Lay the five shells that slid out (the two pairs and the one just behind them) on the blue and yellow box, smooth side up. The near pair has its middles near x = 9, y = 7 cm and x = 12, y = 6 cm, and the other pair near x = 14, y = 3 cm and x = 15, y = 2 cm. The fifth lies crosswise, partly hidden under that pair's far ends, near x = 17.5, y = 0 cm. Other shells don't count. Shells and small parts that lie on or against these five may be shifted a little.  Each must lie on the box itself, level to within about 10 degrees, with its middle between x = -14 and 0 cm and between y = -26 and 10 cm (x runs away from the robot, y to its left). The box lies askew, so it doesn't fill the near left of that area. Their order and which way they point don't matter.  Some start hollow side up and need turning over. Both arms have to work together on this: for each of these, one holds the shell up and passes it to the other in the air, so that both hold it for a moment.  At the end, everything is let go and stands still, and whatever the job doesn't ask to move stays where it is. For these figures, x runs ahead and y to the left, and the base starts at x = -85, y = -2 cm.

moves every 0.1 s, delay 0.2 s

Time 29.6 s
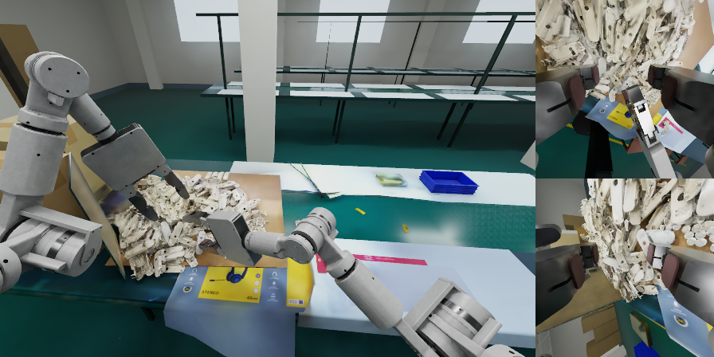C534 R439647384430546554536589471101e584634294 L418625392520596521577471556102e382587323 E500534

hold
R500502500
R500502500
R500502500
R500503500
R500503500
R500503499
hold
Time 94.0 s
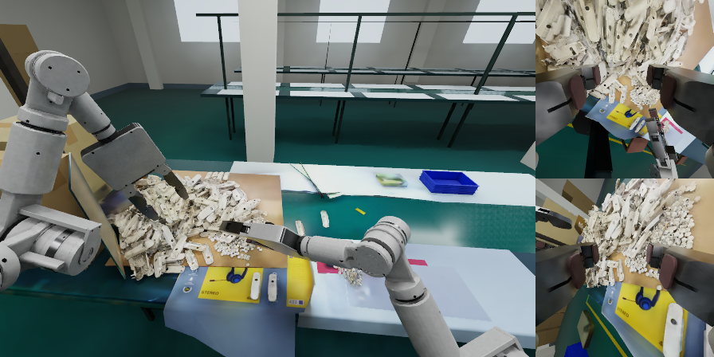C534 R475641376436548560569570517101e597645279 L418625392520596521577471557101e381586323 E500534

R495497496503499498500e494501496
hold
hold
hold
hold
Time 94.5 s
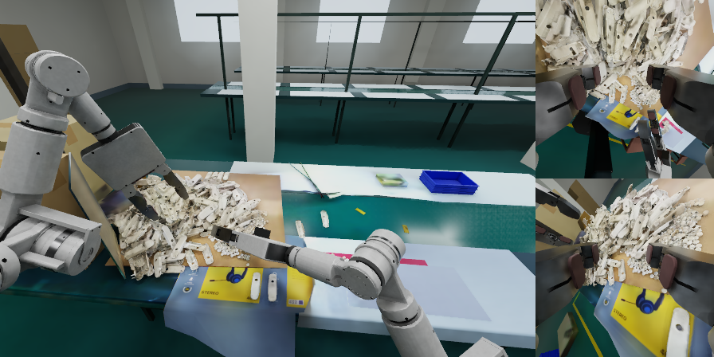C534 R471640374438546564573563526101e591648274 L418625392520596521577471557101e381586323 E500534

R497504499501500499500e498500499
R489515496503499494500e492499499
R481526493506498487500e484498500
R475530490510497482500e478497499
R472527488514497480500e476496498
R472519488517496480500e476496498
R473508488518496481500e478495498
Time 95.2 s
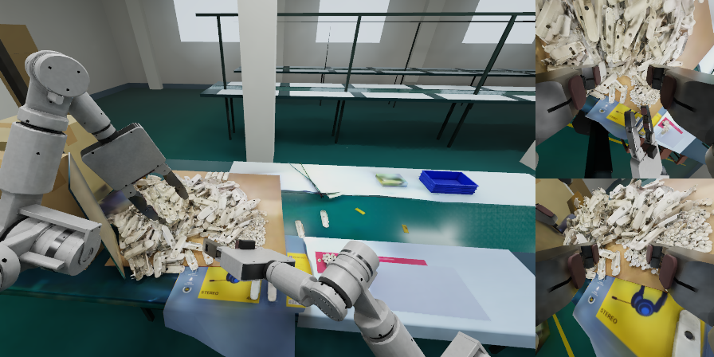C534 R462651371447550569584542535101e584647273 L418625392520596521577471557101e381586323 E500534

R477500490518497484500e479495498
R481493492515497488500e485496498
R488494494509498492500e490497499
R495497497503499497500e496499500
hold
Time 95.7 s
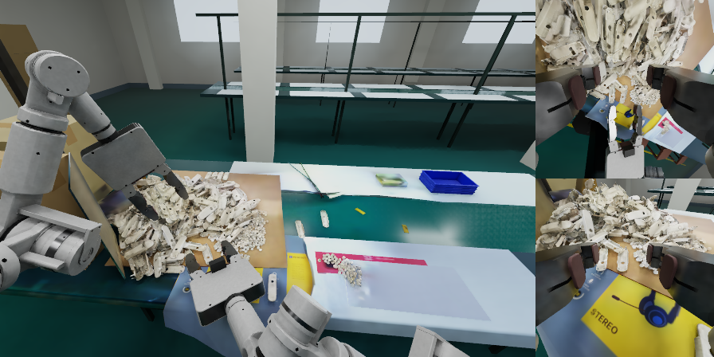C534 R451654366457541580589503546101e574645272 L418625392520596521577471557101e381586323 E500534

hold
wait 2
R499501503500501500460
R498502506500501500460
R498503508500501500485
R498504509500502500489
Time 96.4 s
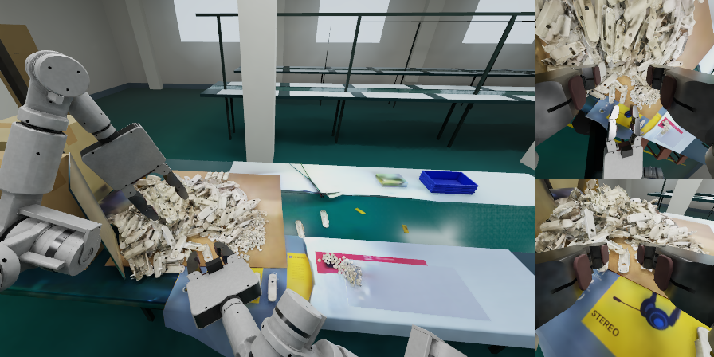C534 R450654367458541581589500546065e572644272 L418625392520596521577471557101e381586323 E500534

R497506508
R497508508500502500500
R499510507e498502494
R498511504
R500512502
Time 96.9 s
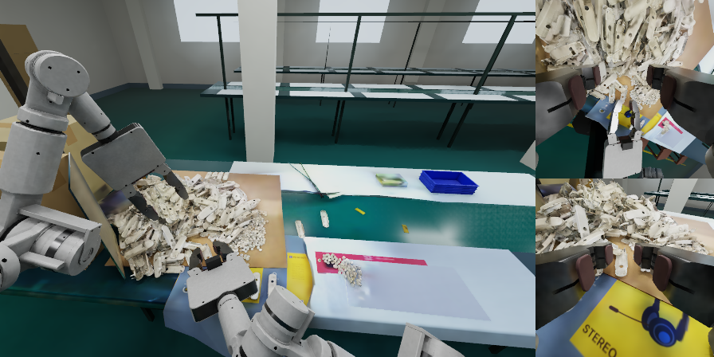C534 R449657372461541582590500543050e570643272 L418625392520596521577471557101e381586323 E500534

R500510501
R500508501
R500506500
R500504500e501504492
R500502501e500503492
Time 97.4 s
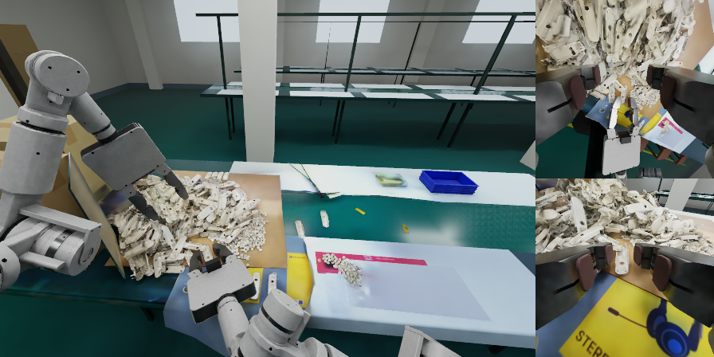C534 R448661373461541582590500543050e570644271 L418625392520596521577471557101e381586323 E500534

R500502500500500501492
R500501501500500500492
hold
R499500501
R499500501500500501493
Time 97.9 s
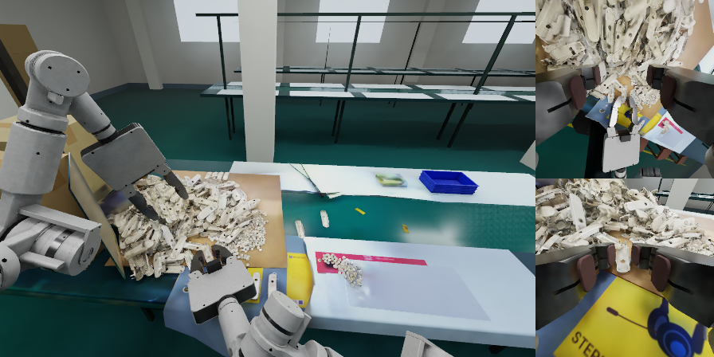C534 R448662373460540582590500543041e570645269 L418625392520596521577471557101e381586323 E500534

R500500501500500501494
R500501501
R499500502500500500495
R499500501500500500491
R500500501
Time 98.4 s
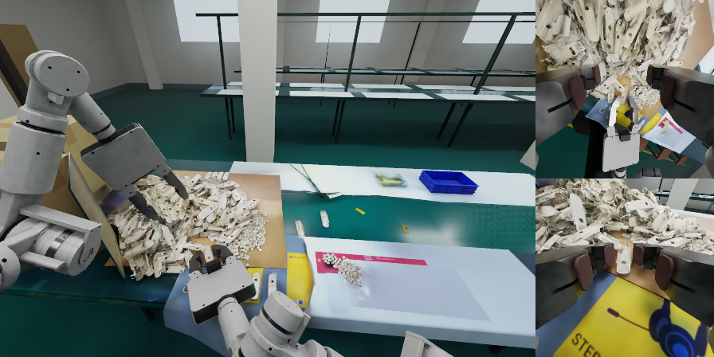C534 R448663373460540582590500543033e570645269 L418625392520596521577471557101e381586323 E500534

hold
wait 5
R501499500
R502497500
R504496502
R506496502
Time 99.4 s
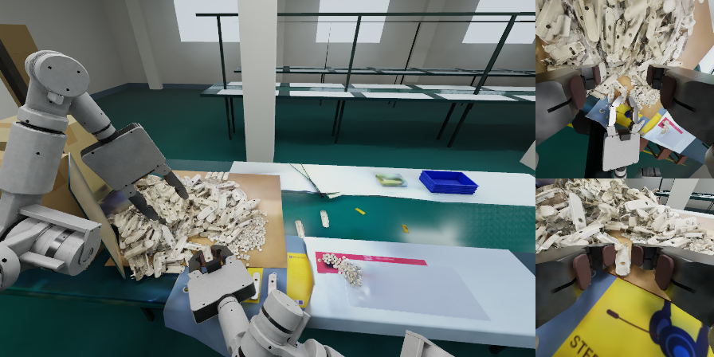C534 R448663374460540582590501543026e570645269 L418625392520596521577471557101e381586323 E500534

R508496502
R509496501
R509494500
R508491500
R504489499502494501500
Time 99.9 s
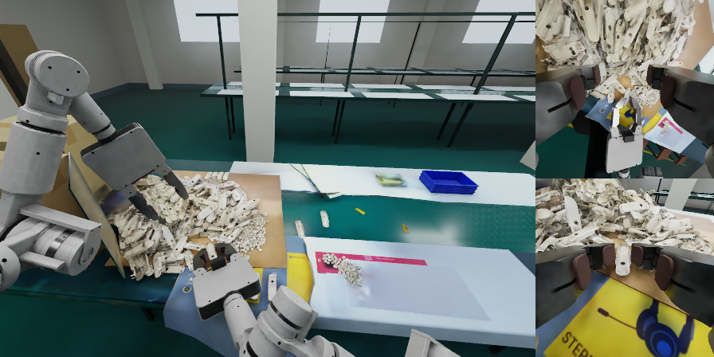C534 R452661374460541582590501543026e574645270 L418625392520596521577471557101e381586323 E500534

R500489498503489502500
R503491499503489502500
R503491498504489503500
R502492498504489503500
R503494498504488502500
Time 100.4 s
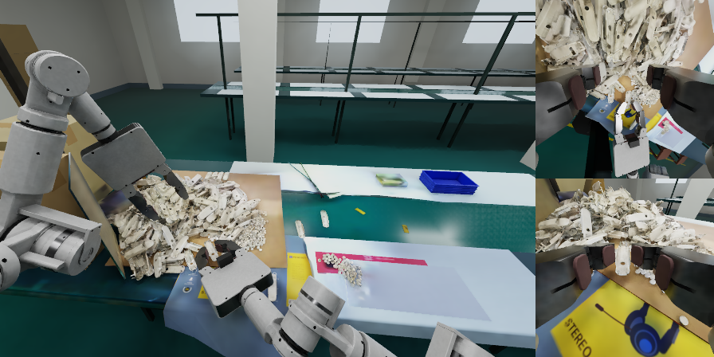C534 R452655373447536577583502556026e588647275 L418625392520596521577471557101e381586323 E500534

R503494497504488502500e540497509
R503494497504489502500e537495507
R502495495503489503500
R502494496504489502500
R503498500502494501500
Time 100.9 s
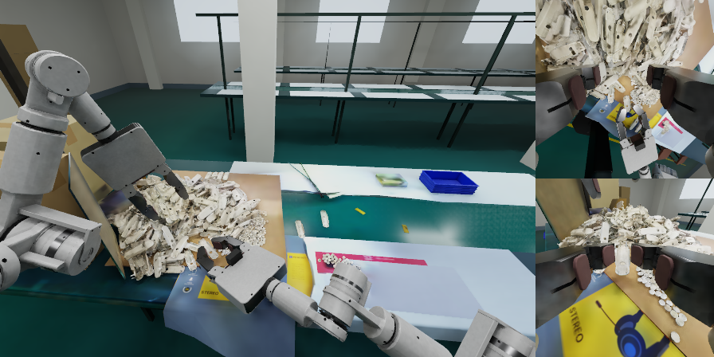C534 R451650369428526564567502574026e608645282 L418625392520596521577471557101e381586323 E500534

R503500502e504500499
Re498504495
hold
hold
hold
